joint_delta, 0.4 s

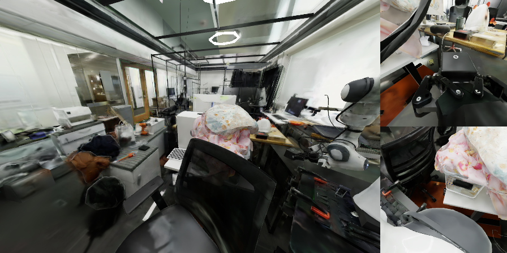R joints -78 69 -6 -99 118 116 13, 235 -585 129, 83 -36 -42, -39 -92 2, 78. Camera 271 609 684, 69 -64 -35, -68 -74 1

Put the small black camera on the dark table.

R490563500570514507520485
